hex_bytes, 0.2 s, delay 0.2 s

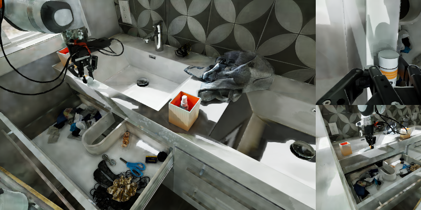R -330 424 604, -5 99 -9, -59 -10 -80, 29. Camera 444, -4 71 71, 100 5 0

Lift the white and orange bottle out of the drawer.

7FB806803800800800FF0
